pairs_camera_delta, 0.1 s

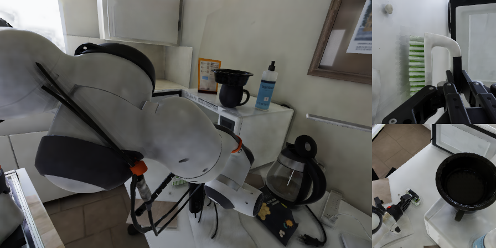R -10 195 783, -63 -10 77, -5 -99 -17, 15. Camera 540, 9 -92 -38

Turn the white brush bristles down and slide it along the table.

position x=+13 y=-2 z=+2 rotation rx=+1.7 ry=+1.6 rz=-0.7 grip=-15
